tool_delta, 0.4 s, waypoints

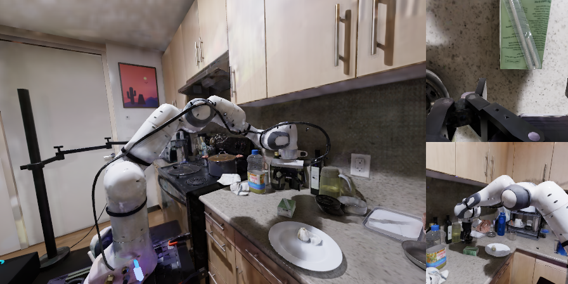R 376 354 751, 3 100 2, -80 2 59, 88. Camera 451, -1 11 99, 100 7 0

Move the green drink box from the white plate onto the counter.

R517504483499505501499
